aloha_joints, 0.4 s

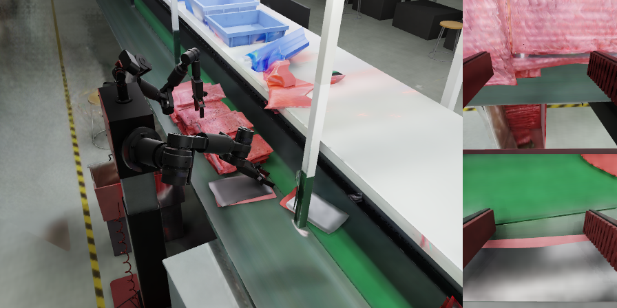R joints -21 95 8 -56 16 81 108, 589 -62 9, 78 -15 -61, -18 -98 0, 85. L joints 49 73 -95 -113 -47 141 -49, 381 452 176, 2 -3 -100, -2 -100 3, 86. Camera -217 -1515 1303, 31 77 -56, 93 -37 0
[0.863, 1.266, -1.661, -1.966, -0.824, 2.467, -0.847, 1.00, -0.371, 1.666, 0.147, -0.977, 0.271, 1.418, 1.886, 0.99]

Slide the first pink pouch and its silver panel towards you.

[0.863, 1.266, -1.661, -1.966, -0.824, 2.467, -0.847, 1.00, -0.383, 1.661, 0.133, -1.060, 0.280, 1.484, 1.924, 1.00]
